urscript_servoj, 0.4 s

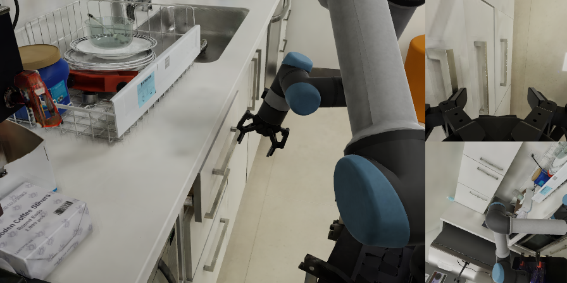R joints -237 -35 97 -154 -70 17, 533 -412 -137, 31 17 -94, -90 -25 -34, 85. Camera 111 563 556, 42 -73 -54, -87 -50 0
servoj([-4.1340, -0.6049, 1.6988, -2.6915, -1.2148, 0.2946])
rq_move(1)

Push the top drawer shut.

servoj([-4.1026, -0.5925, 1.6672, -2.6802, -1.2137, 0.3268])
rq_move(0)
